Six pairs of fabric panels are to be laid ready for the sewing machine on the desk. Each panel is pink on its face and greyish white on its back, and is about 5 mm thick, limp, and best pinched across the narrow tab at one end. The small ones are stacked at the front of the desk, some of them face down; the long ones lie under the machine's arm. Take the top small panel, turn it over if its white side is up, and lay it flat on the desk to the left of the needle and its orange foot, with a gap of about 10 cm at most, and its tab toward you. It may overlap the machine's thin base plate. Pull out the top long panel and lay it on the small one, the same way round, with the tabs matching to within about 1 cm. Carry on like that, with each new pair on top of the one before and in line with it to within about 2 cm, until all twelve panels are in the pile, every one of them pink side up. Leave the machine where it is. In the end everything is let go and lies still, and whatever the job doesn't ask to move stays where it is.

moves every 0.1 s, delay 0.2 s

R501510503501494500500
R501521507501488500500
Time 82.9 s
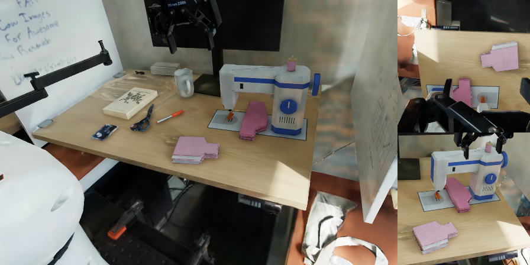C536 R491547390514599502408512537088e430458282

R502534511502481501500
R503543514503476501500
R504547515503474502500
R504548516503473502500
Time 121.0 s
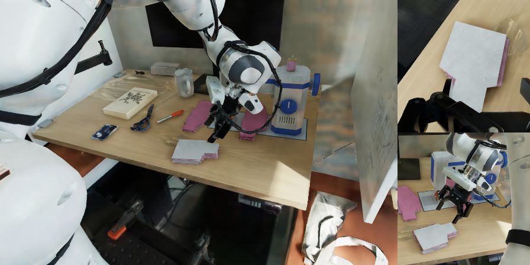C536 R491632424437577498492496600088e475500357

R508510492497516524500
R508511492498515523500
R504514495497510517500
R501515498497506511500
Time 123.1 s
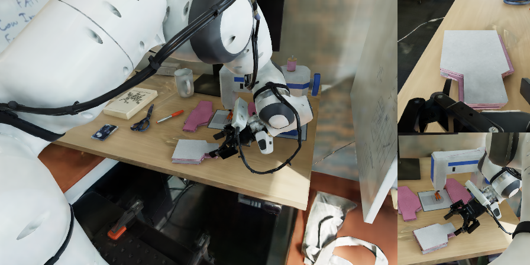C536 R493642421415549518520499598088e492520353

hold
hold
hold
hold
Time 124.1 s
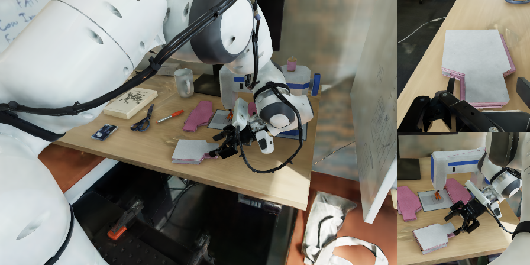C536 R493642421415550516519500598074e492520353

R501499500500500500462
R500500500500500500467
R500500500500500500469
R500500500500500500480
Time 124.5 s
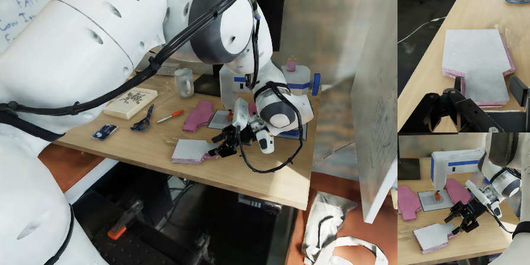C536 R494642421415550516519500598055e492520353

R500500500500500500483
R500500500500500500483
R500500500500500500483
hold
R500494501
R499488501
R494472502499500496490
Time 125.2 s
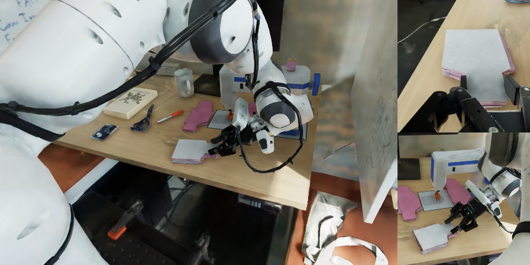C536 R494642421415550516519500598053e492519353

R489458502498500493490
R480447502497500485490
R473441501496501479490
R468440498495501474490
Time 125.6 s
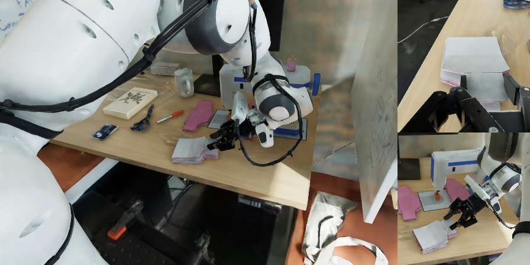C536 R493634423416552515518500598053e487511353

R464440494494501472490
R467447490494501474490
R471455487495502477490
R482473485497502484490
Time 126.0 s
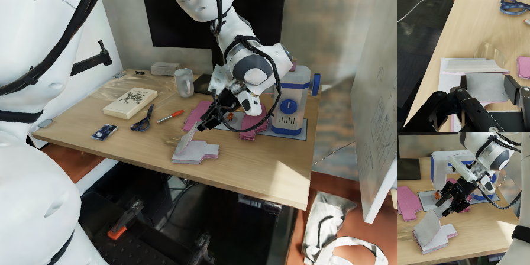C536 R486619427429570512517500598053e475492351

R492488484499502491490
R499500485500502495490
R504506487500502497490
R504507491500501497490
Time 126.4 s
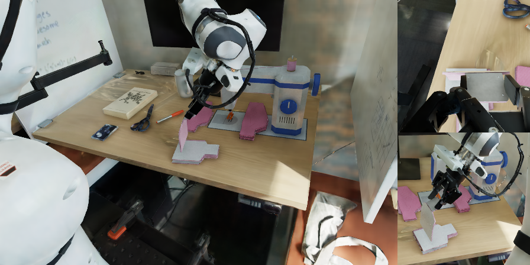C536 R479608426440579510518501598053e464479344

R503505494501501497490
R501502497
R500499498
R498497500
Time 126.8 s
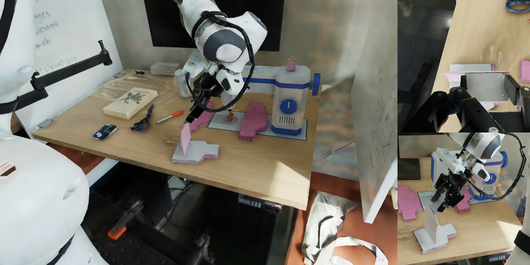C536 R480610424441580510519502598053e463478344

R498497500
hold
hold
hold
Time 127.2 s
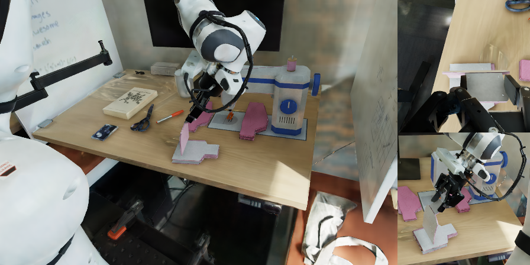C536 R480609423442581511519500598053e463477343

R501502500
hold
hold
hold
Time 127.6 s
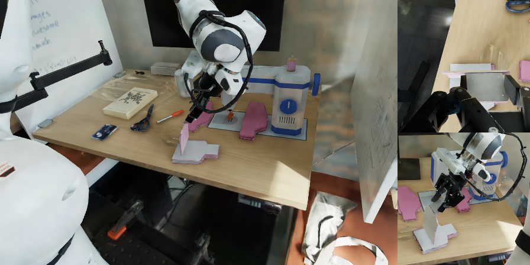C536 R480609423442581511519500598053e463477342

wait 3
R500501506499495496490
R499501511499490493490
R498500518498485488490
R497499524498482485490
R496500528499481483490
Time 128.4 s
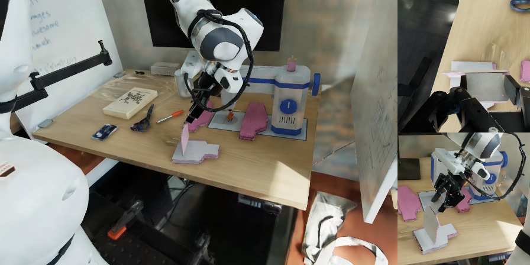C536 R480609423445583507513500599053e462477343

R497501529499482483490
R498502528500482483490
R500502527500482483490
R502502526501482482490
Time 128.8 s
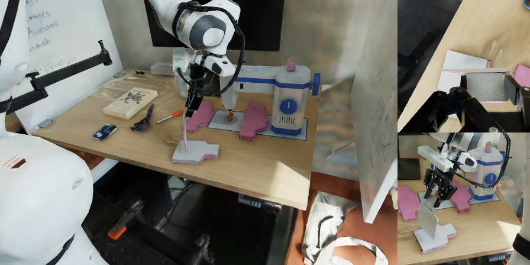C536 R477608431461592497488498599053e457477345

R502502526502482482490
R502502526503482483490
R502501526504482483490
R502501526506481483490
